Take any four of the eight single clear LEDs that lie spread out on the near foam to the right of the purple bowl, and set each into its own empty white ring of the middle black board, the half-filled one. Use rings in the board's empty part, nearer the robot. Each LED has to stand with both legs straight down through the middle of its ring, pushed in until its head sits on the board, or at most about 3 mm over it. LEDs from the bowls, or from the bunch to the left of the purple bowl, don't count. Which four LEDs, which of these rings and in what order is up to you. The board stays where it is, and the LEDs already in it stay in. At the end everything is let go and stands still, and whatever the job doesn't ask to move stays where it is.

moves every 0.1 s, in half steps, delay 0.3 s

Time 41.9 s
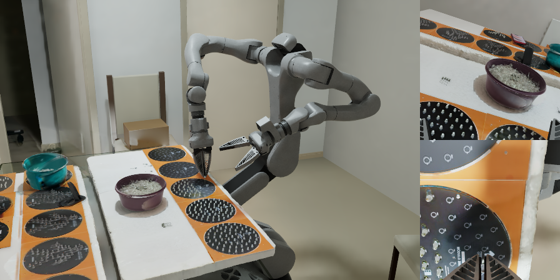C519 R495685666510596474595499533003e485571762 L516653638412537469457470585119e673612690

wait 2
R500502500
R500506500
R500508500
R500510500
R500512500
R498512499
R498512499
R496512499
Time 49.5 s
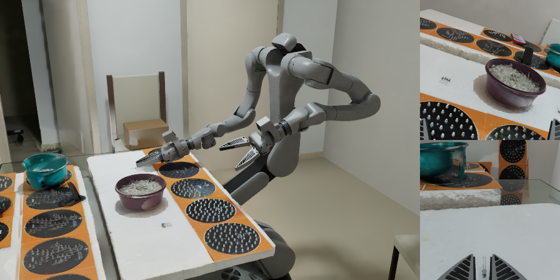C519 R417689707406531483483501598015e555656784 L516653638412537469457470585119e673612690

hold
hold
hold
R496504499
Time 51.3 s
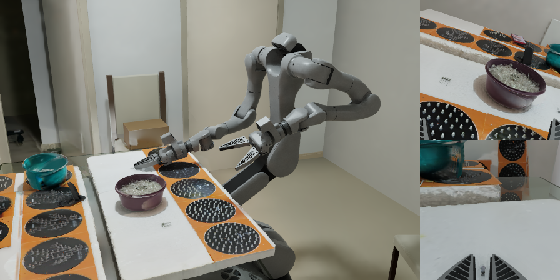C519 R415692707406531483483501599015e555655781 L516653638412537469457470585119e673612690

R500506500
R500506500500500500485
R502504501500500500485
R503504499
R503504499
R503504499
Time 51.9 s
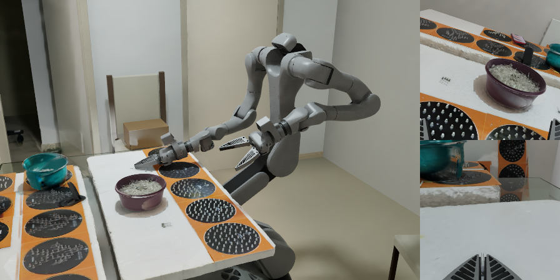C519 R414692708406530483483501599003e556655781 L516653638412537469457470585119e673612690

R503494499
R503486499
R500476500
R497474503
R495482507e505500491
R495490507e507500492
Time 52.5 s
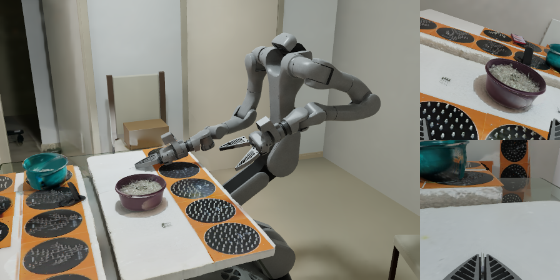C519 R415691707406531482482502598003e556655781 L516653638412537469457470585119e673612690

hold
R497496501
R497494503
R497494503
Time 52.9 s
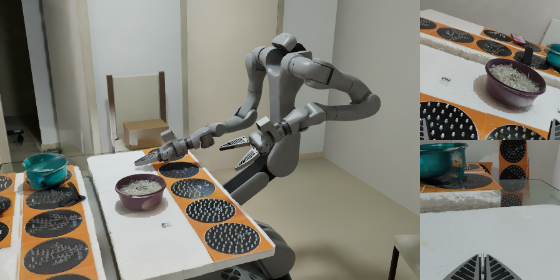C519 R415688707407531483482502598003e557655781 L516653638412537469457470585119e673612690

R497496501
hold
hold
R507488492509492499497
R517476483517482500497
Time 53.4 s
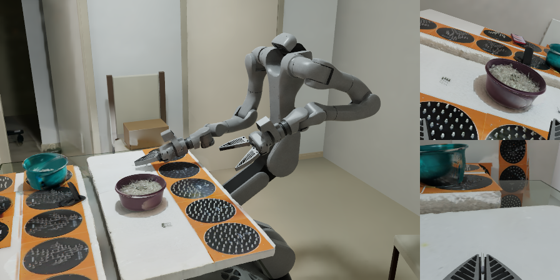C519 R415688707406531483483502598003e556655781 L516653638412537469457470585119e673612690

R538460460533460503497
R553456442547444504497
R560458441564432512497
R559458443573426522497
R545460459575426533497
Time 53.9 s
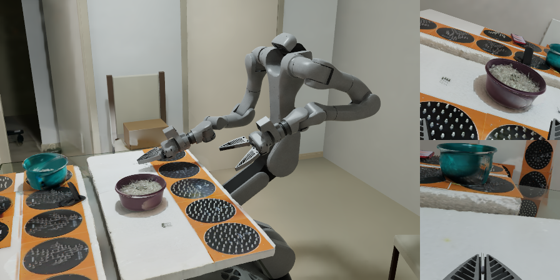C519 R421683701411534470464485592003e552654789 L516653638412537469457470585119e673612690

R531458467571430538497
R519460477564436542497
R509456480557440544497
R507460479552440544497
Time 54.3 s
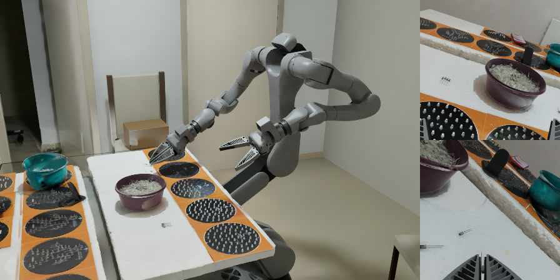C519 R436679688429544446431442543003e530645807 L516653638412537469457470585119e673612690

R509456474550440545497
R516458472552432551497
R522460468553426555497
R523466472550422556497
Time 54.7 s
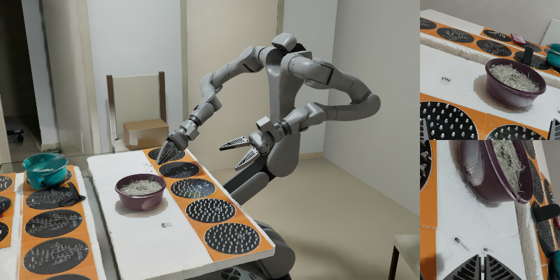C519 R444677683443552436445418483003e509625817 L516653638412537469457470585119e673612690

R531476473549420554497
R535486479548420551497
R541490481544420550497
R549494482541416546497
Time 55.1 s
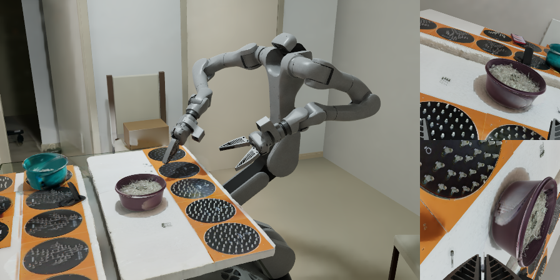C519 R452673676460559430499423436003e498607819 L516653638412537469457470585119e673612690

R553500483541412545497
R561502484541408540497e457444425
R571506487540406538497e457446406
R582518496542404532497
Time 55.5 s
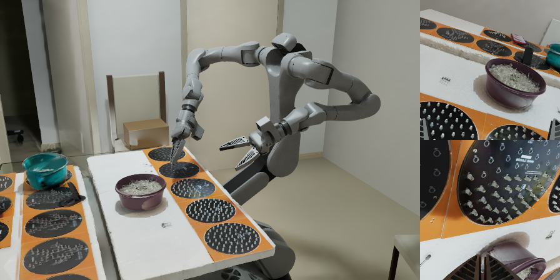C519 R462673672479570431561454435003e491594812 L516653638412537469457470585119e673612690

R586520497543402528497
R582522497541414523497
R578524501540426519497
R561524501529446513497
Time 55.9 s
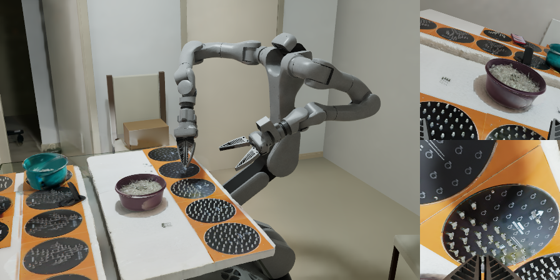C519 R477675670502585447598488483003e483583794 L516653638412537469457470585119e673612690

R543520498520464509497e511488428
R520520503511484506497e508506467
R511520504504494501497
R502520505
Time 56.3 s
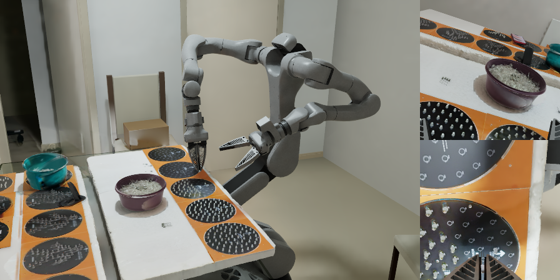C519 R490680669510595471596498528003e482574771 L516653638412537469457470585119e673612690

R503518503
R503510503
R501506504
R501504504
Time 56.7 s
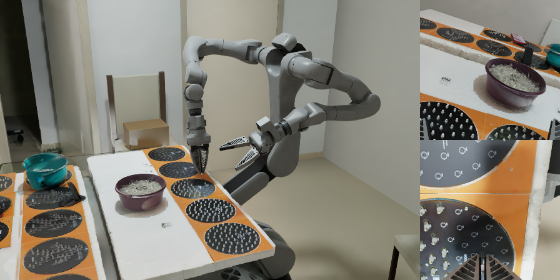C519 R492683669510596474594499533003e483575767 L516653638412537469457470585119e673612690

R501504504
R501504504
R501504504
hold
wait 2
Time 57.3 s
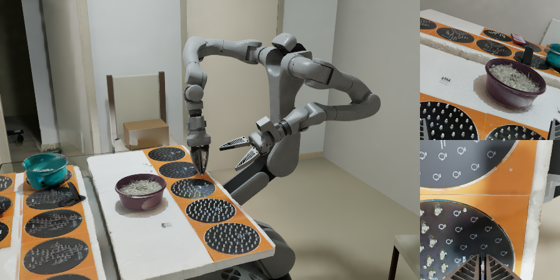C519 R492684670510596474594499533003e483575767 L516653638412537469457470585119e673612690

hold
R500504500
R500506500
R500506500
R500506500
R498506499
R498508499
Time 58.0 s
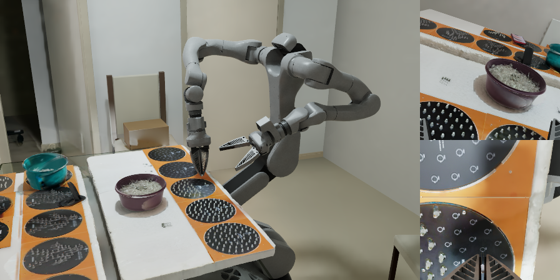C519 R492685670510596474594499533003e483576767 L516653638412537469457470585119e673612690

R498506499
R499506497
R498504499
hold
